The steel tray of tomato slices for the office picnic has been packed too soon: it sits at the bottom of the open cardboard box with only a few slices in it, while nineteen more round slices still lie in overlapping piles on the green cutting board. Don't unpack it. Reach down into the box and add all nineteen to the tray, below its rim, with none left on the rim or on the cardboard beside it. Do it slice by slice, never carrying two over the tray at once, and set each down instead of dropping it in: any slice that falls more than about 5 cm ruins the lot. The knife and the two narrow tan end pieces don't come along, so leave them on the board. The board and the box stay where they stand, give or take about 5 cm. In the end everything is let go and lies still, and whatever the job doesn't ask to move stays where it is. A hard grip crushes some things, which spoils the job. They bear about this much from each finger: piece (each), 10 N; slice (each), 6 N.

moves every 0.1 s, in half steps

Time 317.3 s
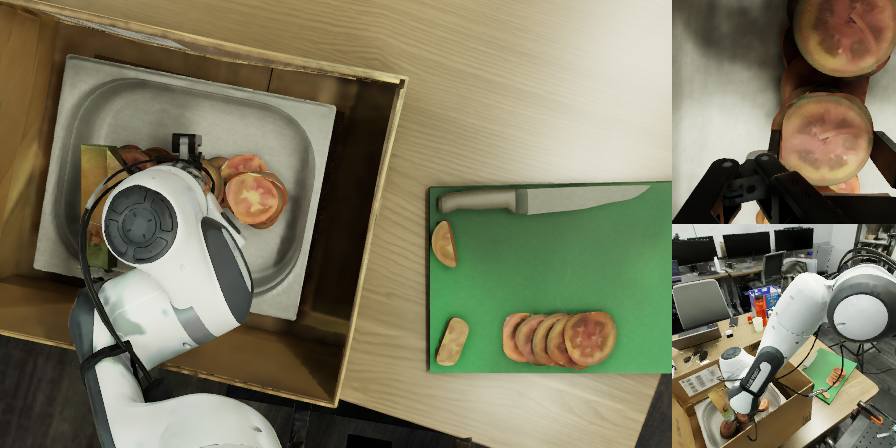C597 R442801228494600502505498600064e483659148

R500498497
R500498497
R500498497
R500498497
R500498497
R500498497
R500496497500498500508
R500496497500498500508
R500496497500498500507
R500496497
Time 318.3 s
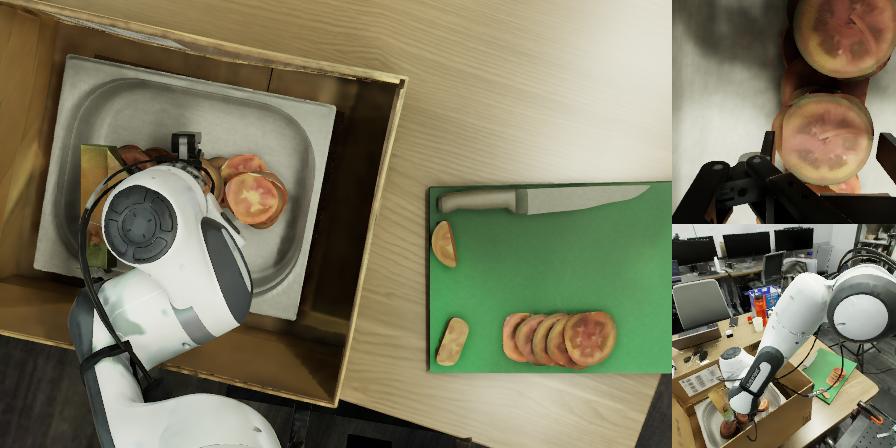C597 R442801228494600502505498600072e483659148

R501496496
R503496497
R503498497
R501498496
R501500496
R501500496
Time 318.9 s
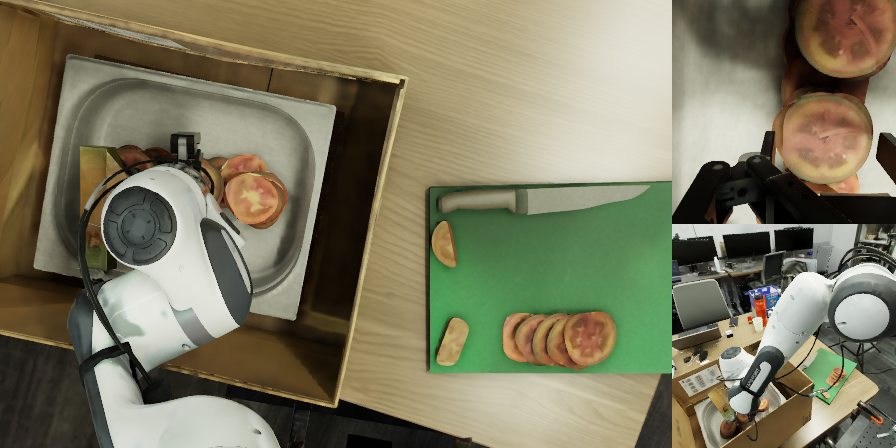C597 R442801228494600502504498600072e483659148

hold
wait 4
R501480501
R503460500
R511422497
R519394491
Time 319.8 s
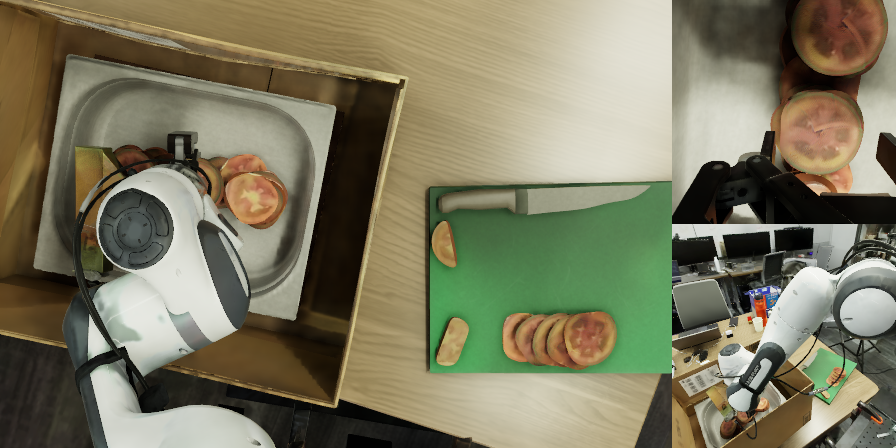C597 R441797229493600503504497600072e483656146

R536362481
R550344475
R565336464
R576336458
R587342452499502499511
